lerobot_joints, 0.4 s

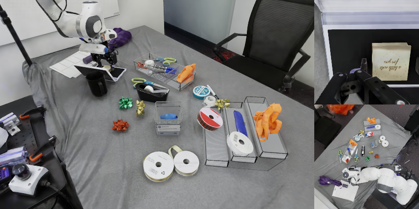R joints 1 44 23 -108 -28 147 4, 568 255 23, 0 1 -100, -59 81 1, 73. Camera 274 -721 606, 39 63 -67, 82 -57 -5
{"j1.pos": 0.5, "j2.pos": 43.9, "j3.pos": 23.2, "j4.pos": -108.0, "j5.pos": -28.4, "j6.pos": 146.5, "j7.pos": 4.1, "grip.pos": 83}

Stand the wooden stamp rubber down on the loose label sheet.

{"j1.pos": 0.5, "j2.pos": 43.9, "j3.pos": 23.2, "j4.pos": -108.0, "j5.pos": -28.4, "j6.pos": 146.5, "j7.pos": 4.1, "grip.pos": 32}
